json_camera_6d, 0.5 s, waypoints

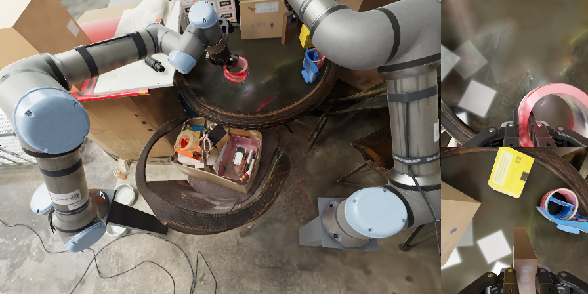R 302 -546 937, 13 45 88, 41 78 -46, 20. L 24 -331 916, 24 13 96, 94 19 -27, 16. Camera 848, -16 -43 -89
{"right": {"position": [0.302, -0.546, 0.937], "rotation": [0.901, -0.424, 0.087, 0.413, 0.784, -0.463], "gripper": 0.020}, "left": {"position": [0.024, -0.331, 0.916], "rotation": [0.219, -0.973, 0.073, 0.945, 0.192, -0.266], "gripper": 0.016}}

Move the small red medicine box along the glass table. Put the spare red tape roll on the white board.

{"right": {"position": [0.454, -0.531, 0.976], "rotation": [0.990, 0.009, -0.143, -0.069, 0.902, -0.425], "gripper": 0.000}, "left": {"position": [-0.127, -0.365, 0.820], "rotation": [0.179, -0.980, 0.081, 0.956, 0.154, -0.250], "gripper": 0.000}}
